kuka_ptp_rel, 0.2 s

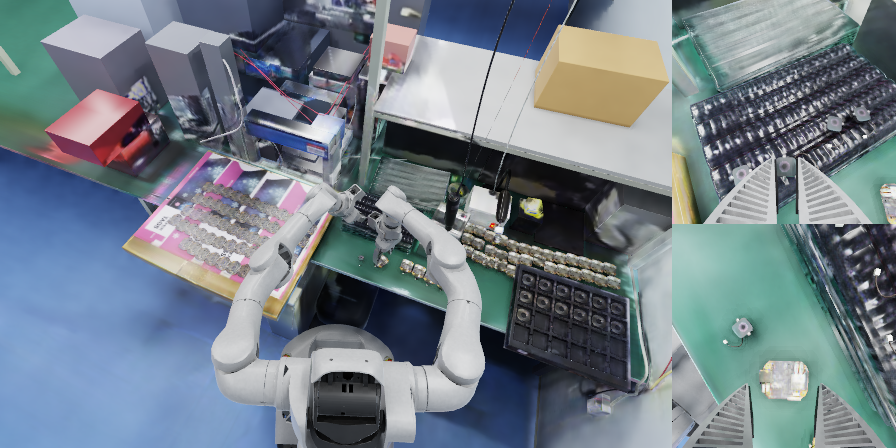R joints 10 -18 -91 -54 50 -79 34, 577 -161 58, -1 0 -100, 67 -74 -1, 66. L joints 4 5 57 -45 -28 54 -30, 724 -71 125, 37 -44 -82, -76 -65 0, 19. Camera -145 30 1332, 57 0 -82, 3 -100 2

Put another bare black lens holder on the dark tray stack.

R: PTP_REL {A1 -2.45, A2 1.44, A3 1.46, A4 2.95, A5 -0.28, A6 0.98, A7 -2.05}
R: GRIP(67.9)
L: PTP_REL {A1 0.36, A2 -0.35, A3 0.22, A4 1.13, A5 0.20, A6 -1.15, A7 -0.04}
L: GRIP(6.6)
